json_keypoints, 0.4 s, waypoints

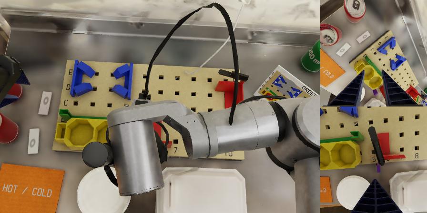R 290 44 141, 24 2 -97, -5 -100 -4, 0. L 392 306 239, 34 -8 -94, 78 -54 32, 38. Camera 149 13 857, 34 -2 -94, 5 -100 3
{"right": {"points": [261.4, 40.6, 257.5, 290.7, 53.6, 141.5, 289.6, 33.6, 140.7]}, "left": {"points": [351.9, 314.8, 352.0, 414.8, 290.0, 248.8, 369.7, 321.2, 230.0]}}

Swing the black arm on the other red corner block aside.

{"right": {"points": [319.3, 42.3, 293.8, 345.1, 62.8, 178.0, 339.0, 44.0, 175.0]}, "left": {"points": [351.8, 314.9, 351.9, 414.7, 290.1, 248.6, 369.6, 321.3, 229.9]}}
